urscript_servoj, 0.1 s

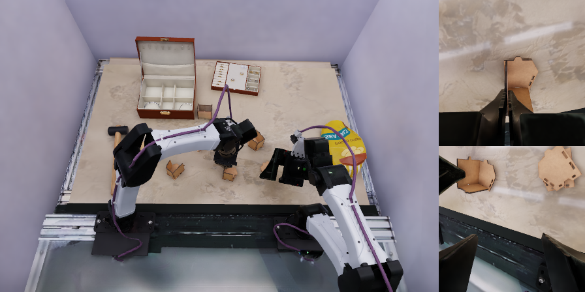R joints 11 39 33 -50 -24 23, 145 -189 118, 41 51 -76, 6 -84 -53, 79. L joints -60 113 86 -52 -11 -46, 207 -34 62, 25 -7 -96, -22 -98 2, 3. Camera -193 -7 960, 47 0 -88, 3 -100 2
servoj([0.1993, 0.6827, 0.5778, -0.8721, -0.4259, 0.3941]) # right
rq_move(23) # right
servoj([-1.0499, 1.9719, 1.5066, -0.9035, -0.1885, -0.8008]) # left
rq_move(248) # left

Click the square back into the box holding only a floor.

servoj([-1.0523, 1.9862, 1.5043, -0.9020, -0.1955, -0.8023]) # left
rq_move(255) # left
